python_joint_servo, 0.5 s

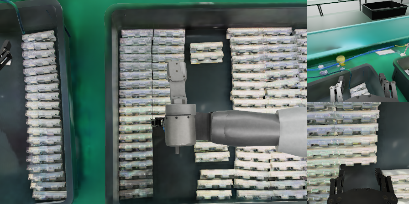R joints 62 27 -95 -107 141 5 -79, 324 -33 84, 17 1 -98, 0 -100 -1, 64. L joints 14 28 -29 -125 -30 46 -25, 464 339 325, 92 -25 -29, -26 -97 1, 72. Camera 177 20 1046, 20 -1 -98, -4 -100 0
right.servo_j([1.089, 0.470, -1.662, -1.860, 2.466, 0.083, -1.382])
right.gripper.move(0.064)
left.servo_j([0.243, 0.491, -0.506, -2.185, -0.524, 0.806, -0.434])
left.gripper.move(0.072)

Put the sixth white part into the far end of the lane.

right.servo_j([1.125, 0.453, -1.716, -1.872, 2.488, 0.038, -1.363])
right.gripper.move(0.063)
